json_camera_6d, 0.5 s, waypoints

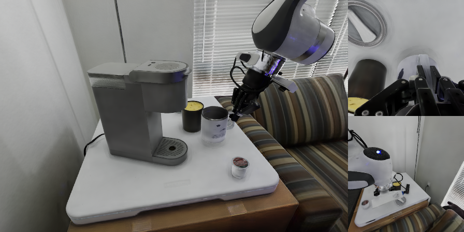R 207 2 628, -35 83 44, 17 52 -84, 15. Camera 434, -4 -86 -51
{"arm": {"position": [0.207, 0.002, 0.628], "rotation": [0.921, 0.220, 0.322, 0.170, 0.518, -0.838], "gripper": 0.015}}

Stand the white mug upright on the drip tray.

{"arm": {"position": [0.209, -0.005, 0.612], "rotation": [0.916, 0.225, 0.332, 0.186, 0.494, -0.849], "gripper": 0.000}}
